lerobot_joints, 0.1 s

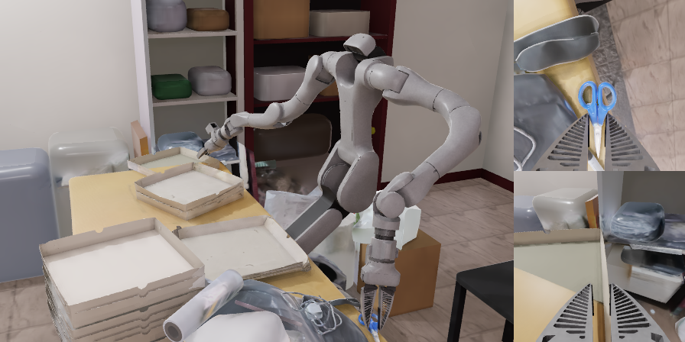R joints -60 -22 71 -53 -16 -32 3, 362 -908 34, 32 -70 -64, -92 -39 -3, 29. L joints 147 69 -34 -97 41 -9 -48, 279 642 20, 21 25 -94, -94 31 -13, 27. Camera 1007 1685 919, -33 -88 -34, -94 35 0
{"right_j1.pos": -60.0, "right_j2.pos": -22.3, "right_j3.pos": 70.5, "right_j4.pos": -53.1, "right_j5.pos": -15.9, "right_j6.pos": -32.1, "right_j7.pos": 2.8, "right_grip.pos": 24, "left_j1.pos": 147.3, "left_j2.pos": 68.9, "left_j3.pos": -33.6, "left_j4.pos": -96.6, "left_j5.pos": 40.9, "left_j6.pos": -9.5, "left_j7.pos": -47.8, "left_grip.pos": 23}

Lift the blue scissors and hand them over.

{"right_j1.pos": -60.0, "right_j2.pos": -22.3, "right_j3.pos": 70.5, "right_j4.pos": -53.1, "right_j5.pos": -15.9, "right_j6.pos": -32.1, "right_j7.pos": 2.8, "right_grip.pos": 25, "left_j1.pos": 147.2, "left_j2.pos": 68.9, "left_j3.pos": -33.5, "left_j4.pos": -96.9, "left_j5.pos": 41.3, "left_j6.pos": -9.1, "left_j7.pos": -48.0, "left_grip.pos": 0}
